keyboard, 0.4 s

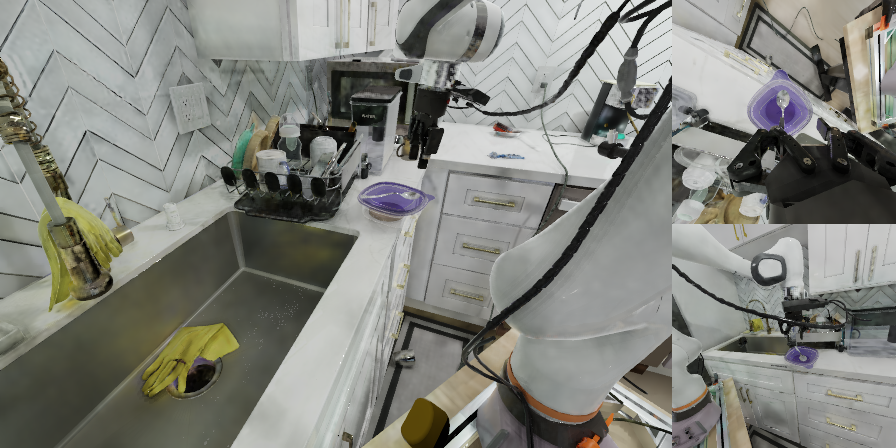R 199 261 740, -10 100 -1, 14 0 -99, 60. Camera 425, 0 51 86, 100 0 0

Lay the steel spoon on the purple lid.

> d1 s1 x1
